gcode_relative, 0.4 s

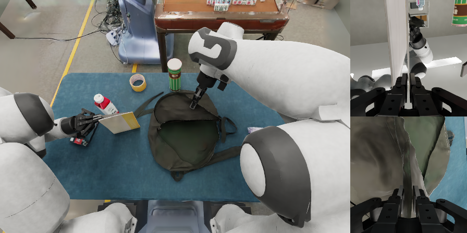R 477 -92 186, -45 35 -82, -75 35 56, 11. L 406 318 197, 17 -96 23, 98 19 6, 3. Camera 130 -28 851, 40 3 -92, 1 -100 -2

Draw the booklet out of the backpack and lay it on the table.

T1 G91 G1 X0.0 Y0.0 Z0.0 A0.0 B0.0 C0.0 S0.0
T2 G91 G1 X-50.0 Y-9.9 Z-11.1 A3.2 B-15.5 C-0.5 S0.0
